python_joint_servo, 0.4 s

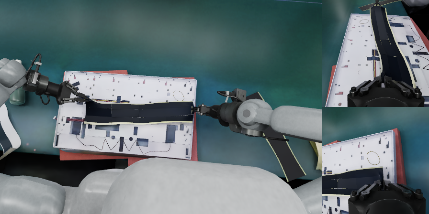R joints 61 36 -133 127 146 -2 11, 332 -113 140, 20 49 -85, 4 -87 -49, 9. L joints -17 -9 80 -89 -39 -21 61, 331 308 138, -4 -73 -68, -100 6 1, 9. Camera 115 -2 1073, 22 2 -97, 9 -100 0
right.servo_j([1.069, 0.625, -2.327, 2.224, 2.548, -0.038, 0.191])
right.gripper.move(0.009)
left.servo_j([-0.298, -0.152, 1.405, -1.552, -0.678, -0.359, 1.064])
left.gripper.move(0.009)

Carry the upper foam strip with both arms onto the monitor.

right.servo_j([0.891, 0.716, -2.176, 2.250, 2.601, 0.102, 0.248])
right.gripper.move(0.000)
left.servo_j([-0.283, -0.169, 1.412, -1.406, -0.701, -0.482, 1.140])
left.gripper.move(0.000)
